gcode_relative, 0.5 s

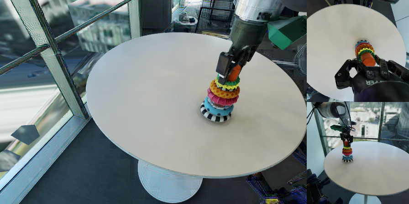R 514 118 155, -1 0 -100, -16 99 0, 63. Camera 277 501 449, 61 -33 -72, -47 -88 1

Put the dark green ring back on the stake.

G91 G1 X0.0 Y-0.6 Z0.2 A0.0 B0.0 C0.0 S47.3
